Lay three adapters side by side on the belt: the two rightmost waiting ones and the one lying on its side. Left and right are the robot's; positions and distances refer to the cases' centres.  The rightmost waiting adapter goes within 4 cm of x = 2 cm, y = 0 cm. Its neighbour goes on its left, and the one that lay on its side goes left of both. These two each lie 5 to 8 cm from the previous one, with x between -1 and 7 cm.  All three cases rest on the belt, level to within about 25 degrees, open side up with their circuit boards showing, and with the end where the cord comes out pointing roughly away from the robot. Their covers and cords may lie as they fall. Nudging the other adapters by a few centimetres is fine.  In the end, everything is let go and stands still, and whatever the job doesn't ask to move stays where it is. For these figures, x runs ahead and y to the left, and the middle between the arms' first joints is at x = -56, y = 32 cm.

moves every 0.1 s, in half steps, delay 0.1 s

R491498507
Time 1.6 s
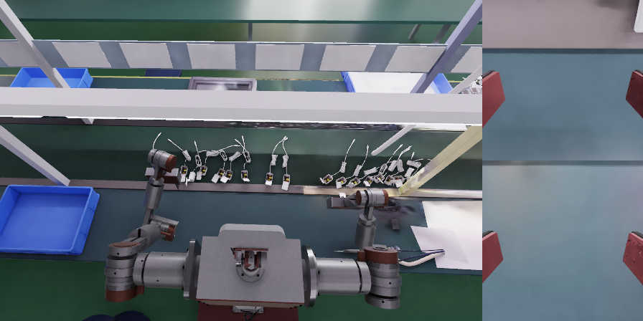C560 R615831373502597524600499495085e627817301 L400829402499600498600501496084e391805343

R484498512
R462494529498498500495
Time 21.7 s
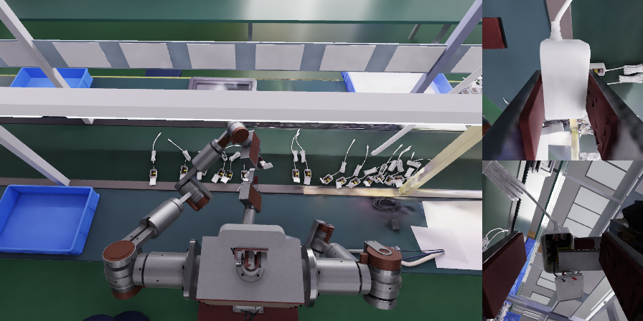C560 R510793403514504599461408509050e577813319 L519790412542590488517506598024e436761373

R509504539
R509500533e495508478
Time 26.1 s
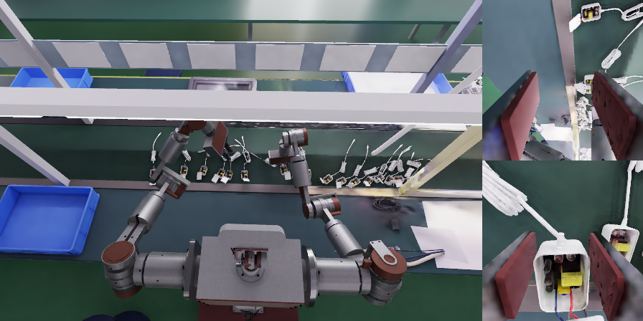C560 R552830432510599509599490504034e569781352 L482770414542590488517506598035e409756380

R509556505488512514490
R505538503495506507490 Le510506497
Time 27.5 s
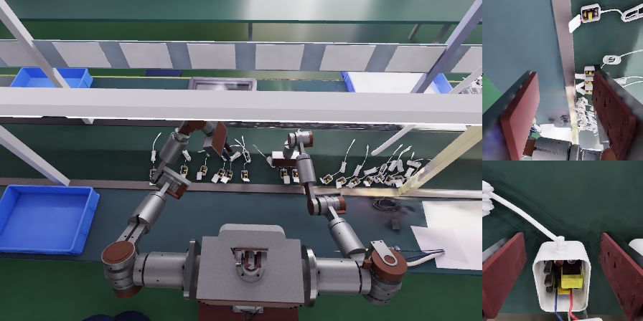C560 R554845433500600500600500496050e575780355 L482770415542590488516506598035e410756380

R500478500
R500454500
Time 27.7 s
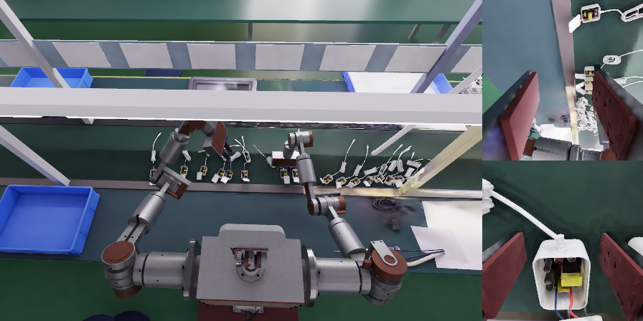C560 R554844433500600500600500496050e575780355 L482770415542590488516506598035e410756380

R502432498
R522420485510500501515
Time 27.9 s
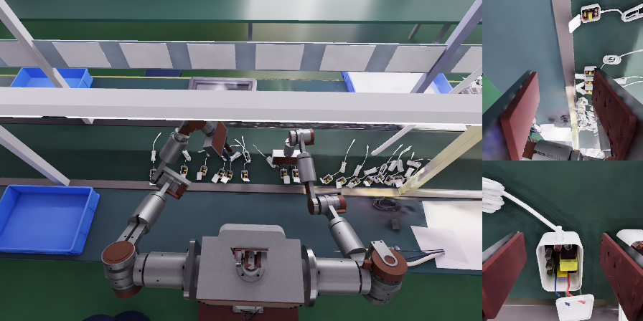C560 R554840433500600500600500495050e575779356 L482770415542590488516506598035e410756380

R540414470520500499515
R551442459522500499519
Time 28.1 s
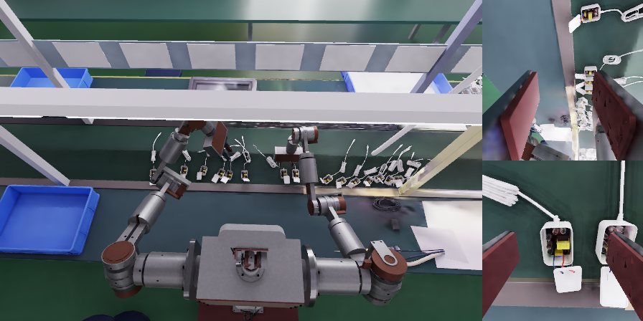C560 R557828431499600506600501495063e575782354 L482770415542590488516506598035e410756380

R553462460524500499515e546568455
R538480471516500500510e544548468
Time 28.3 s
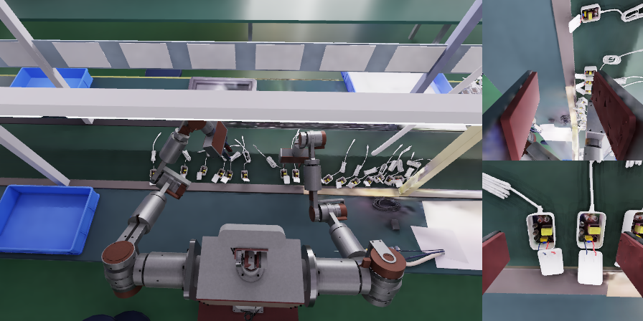C560 R562822427500599515600501496077e578789349 L482770415542590488516506598035e410756380

R524490483510500499505
R511496490
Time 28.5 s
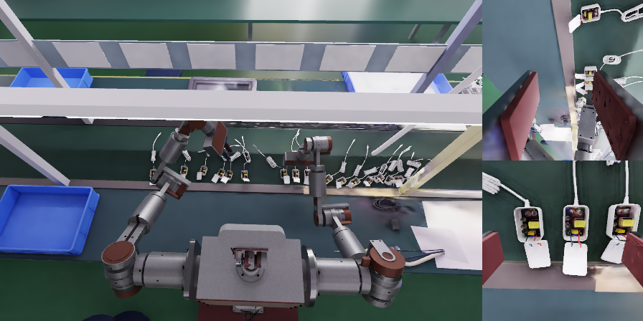C560 R566820425500598520600501495083e582793346 L482770415542590488516506598035e410757380

R503500495
hold
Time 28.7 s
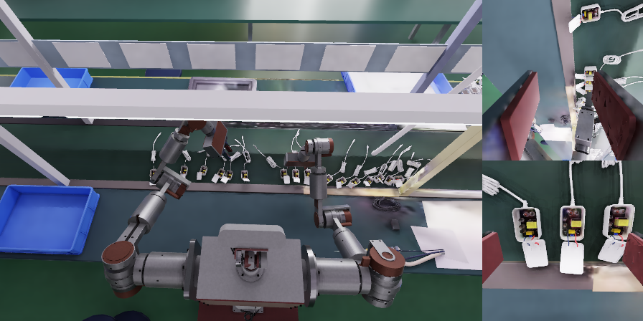C560 R567819424500598522600501495084e583794345 L482770415542590488516506598035e410757380

hold
hold
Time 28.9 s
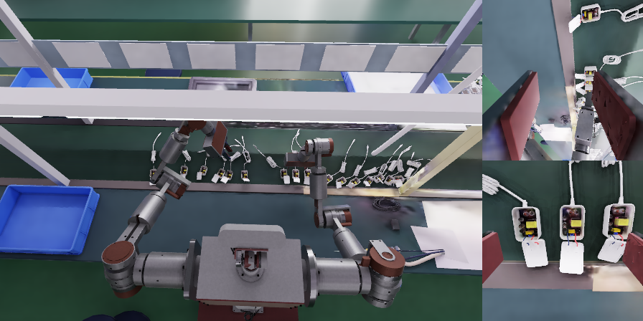C560 R567819424500598521600501495084e583795345 L482770415542590488516506598035e410757380

hold
hold
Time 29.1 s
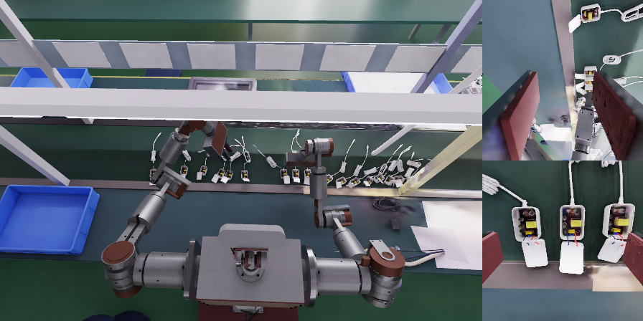C560 R567819424500598521600501495084e583795345 L482770415542590488516506598035e410757380

hold
hold
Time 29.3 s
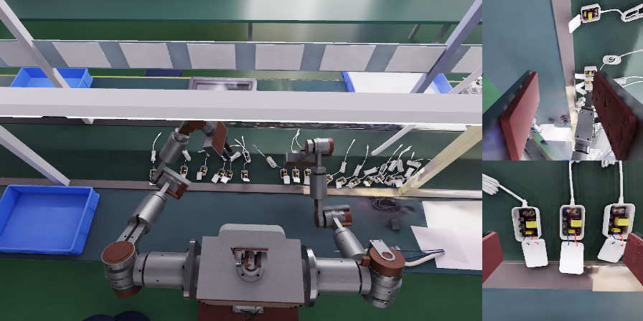C560 R567819424500598521600501495084e583795345 L482770415542590488516506598035e410757380

hold
hold
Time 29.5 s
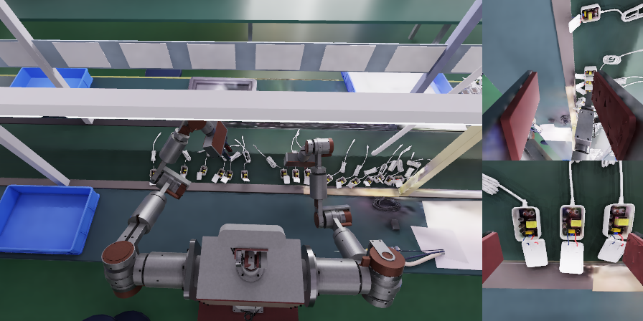C560 R567819424500598521600501495084e583795345 L482770415542590488516506598035e410757380

hold
hold
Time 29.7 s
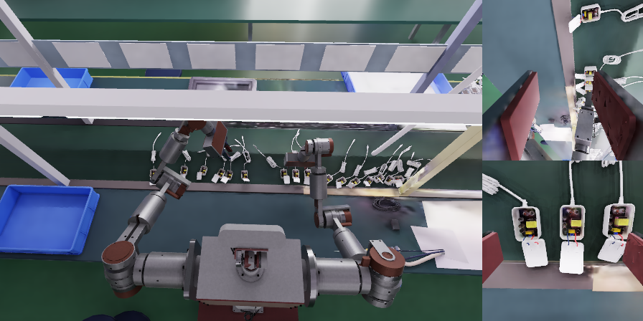C560 R567819424500598521600501495084e583795345 L482770415542590488516506598035e410757380

hold
hold
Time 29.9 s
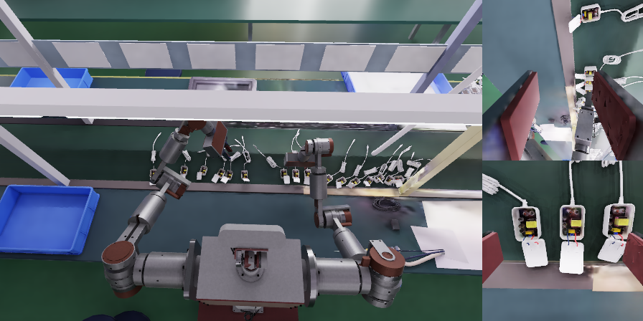C560 R567819424500598521600501495084e583795345 L482770415542590488516506598035e410757380

done
